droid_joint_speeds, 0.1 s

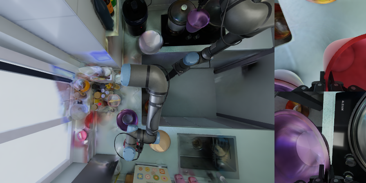R joints -108 -88 -88 -119 98 -80, 308 -413 331, -34 28 -90, 78 -45 -43, 8. L joints 53 -97 -106 -59 88 -77, -354 660 187, -12 11 -99, -63 76 17, 7. Camera -84 366 1000, 11 4 -99, -52 -85 -9

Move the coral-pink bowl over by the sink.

[0.00, 0.00, 0.00, 0.00, 0.00, 0.00, 1.00, 0.03, -0.15, -0.13, 0.25, -0.04, -0.03, 1.00]
